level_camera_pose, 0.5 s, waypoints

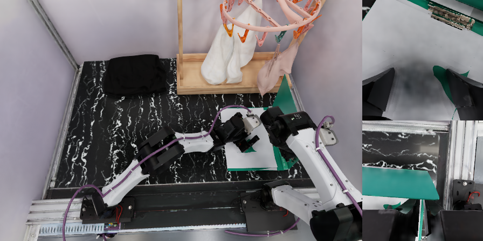R 389 717 257, 73 69 6, 9 -1 -100, 6. L 277 878 403, 78 48 40, 45 0 -89, 91. Camera 899, -1 88 48, 100 1 0
R597679314573569506509499400006 L569719351578548540545500411091

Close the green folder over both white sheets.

R596680314568573505508500400000 L569712350579548538544499410091
